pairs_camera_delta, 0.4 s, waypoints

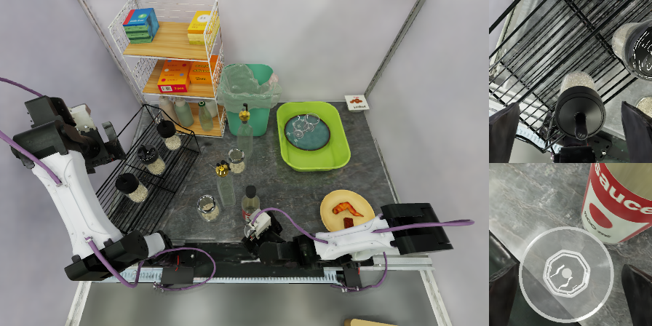R 34 238 786, -59 -28 76, 70 -64 31, 84. L -389 -5 637, -22 0 98, 90 -39 20, 82. Camera 859, -2 -50 -86

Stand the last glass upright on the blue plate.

R: position x=-6 y=+2 z=+3 rotation rx=-1.5 ry=-1.3 rz=-0.4 | L: position x=+0 y=+0 z=+0 rotation rx=+0.0 ry=+0.0 rz=+0.1 grip=+1
